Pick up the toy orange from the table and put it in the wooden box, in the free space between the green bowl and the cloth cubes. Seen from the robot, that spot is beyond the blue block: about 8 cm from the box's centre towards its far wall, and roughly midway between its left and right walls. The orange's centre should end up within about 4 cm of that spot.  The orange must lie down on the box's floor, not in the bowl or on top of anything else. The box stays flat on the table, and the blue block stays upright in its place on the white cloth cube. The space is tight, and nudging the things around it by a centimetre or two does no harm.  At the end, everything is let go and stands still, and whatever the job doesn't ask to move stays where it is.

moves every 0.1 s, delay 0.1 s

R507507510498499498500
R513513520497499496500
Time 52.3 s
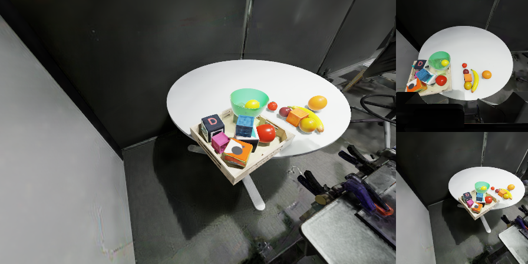C546 R607548336471567569592499539074

R519521529495498493500
R520528534493497491500
R518530533493495491500
R517528533494494492500
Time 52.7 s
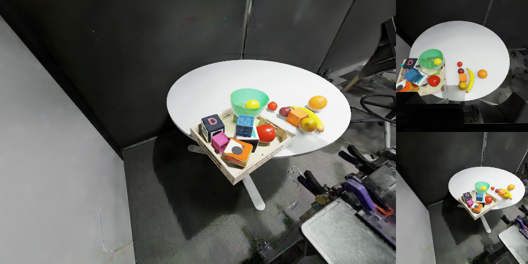C546 R613553344476572566592496538074

R518527533494493492500
R518526534495494492500
R518528534495494492500
R518531532494494492500
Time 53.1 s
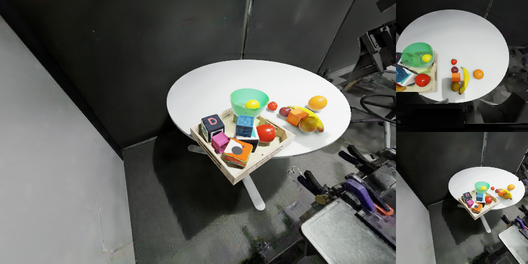C546 R620561355480577561591491541074

R518532532493494492500
R519533532493494491500
R518534531493494491500
R518536529492495491500
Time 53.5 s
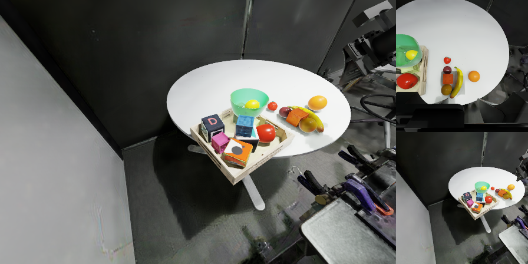C546 R626570367484582556588486545074

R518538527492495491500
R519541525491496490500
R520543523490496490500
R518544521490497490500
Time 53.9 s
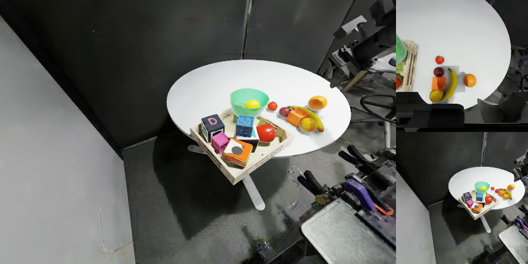C546 R629577377487584552585482549074

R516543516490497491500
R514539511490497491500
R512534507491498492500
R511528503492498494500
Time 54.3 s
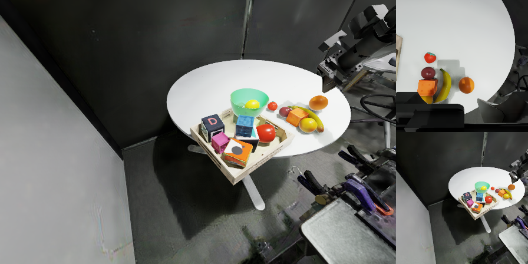C546 R632587385492588548583479552074

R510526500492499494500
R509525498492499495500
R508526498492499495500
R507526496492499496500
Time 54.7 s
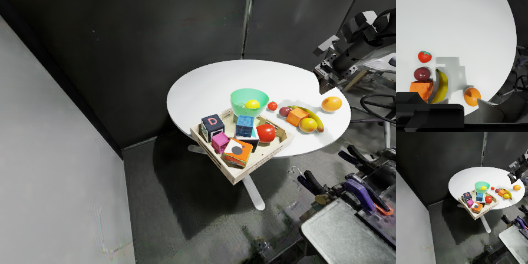C546 R633590388495588546581477553074

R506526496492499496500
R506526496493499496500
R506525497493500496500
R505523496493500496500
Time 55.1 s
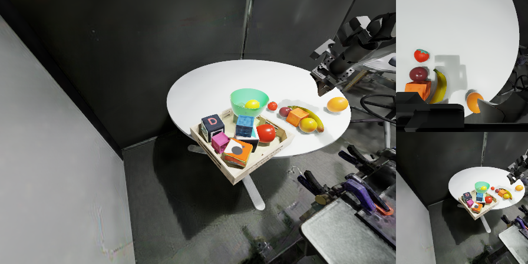C546 R634593389496589545581476554074

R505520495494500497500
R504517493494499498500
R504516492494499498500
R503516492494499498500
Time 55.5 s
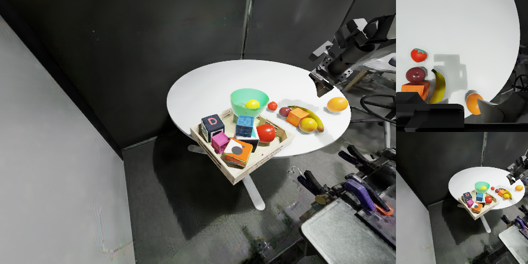C546 R634595390497590544581476554074

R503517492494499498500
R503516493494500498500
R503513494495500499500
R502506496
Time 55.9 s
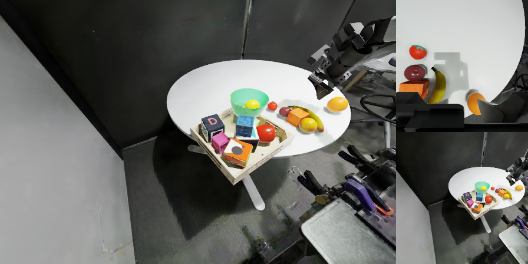C546 R635599388498592539580478556074

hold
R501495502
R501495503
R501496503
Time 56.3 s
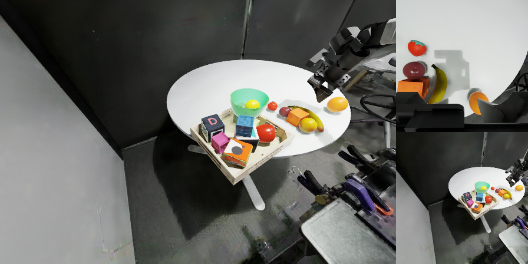C546 R635600387498593538580478556074

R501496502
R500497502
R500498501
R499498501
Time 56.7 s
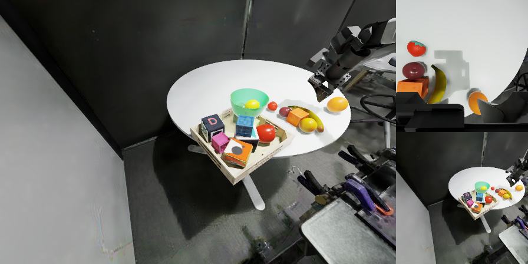C546 R635599387499592538580478556074

R499498501
R499498501
R499498501
R499498501
R499498501
R499498501
R499498501
R499498501
R500498501
R512495496501503500500
R524492492501505500500
R535491488501507500500
R538490487500508500500
R533490490501507500500
